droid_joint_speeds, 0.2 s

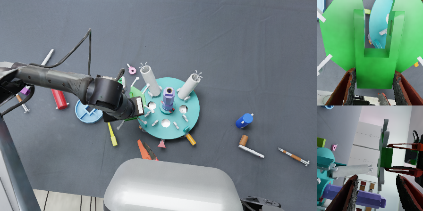R joints -29 166 -43 -145 -73 -45, 263 75 183, 83 55 -5, -6 19 98, 41. L joints -44 145 -48 5 84 -114, 342 128 212, 8 -11 -99, 28 -95 13, 38. Camera 159 23 1027, 26 3 -96, 10 -99 0

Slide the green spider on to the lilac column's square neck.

[0.00, 0.00, 0.00, 0.00, 0.00, 0.00, 0.50, 0.23, 0.02, 0.38, 0.31, -0.14, -0.60, 0.71]
